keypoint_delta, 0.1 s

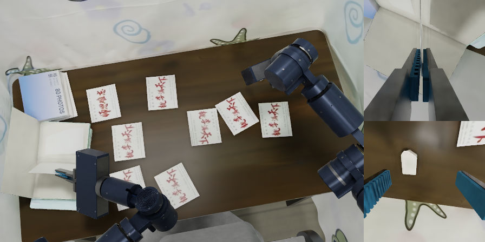R 227 1129 517, -15 95 26, -91 -3 -42, 71. L -324 1108 215, -82 49 31, -4 48 -87, 3. Camera 1211, 0 95 31, 100 0 0

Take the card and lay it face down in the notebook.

R511502522513500489516505513 L498510501500499503500504495
